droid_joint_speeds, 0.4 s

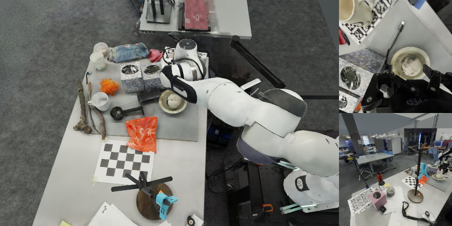R joints -6 62 -48 -83 56 127 -109, 557 -485 113, 10 -5 -99, -65 75 -10, 87. Camera 571 160 1085, 1 -46 -89, -100 -4 1

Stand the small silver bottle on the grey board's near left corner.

[0.05, -0.05, -0.01, -0.30, 0.43, 0.45, 0.43, 0.00]
